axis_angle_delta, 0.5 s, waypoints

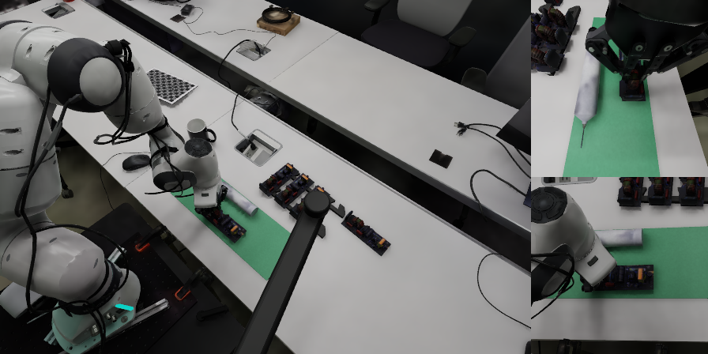R 383 35 50, -1 0 -100, -100 -3 1, 23. Camera 145 -435 977, 41 39 -82, 69 -73 0

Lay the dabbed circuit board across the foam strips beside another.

position: 2.3 -3.0 7.1; rotation: 0.03 -0.04 1.00 16.7; gripper: 0.0
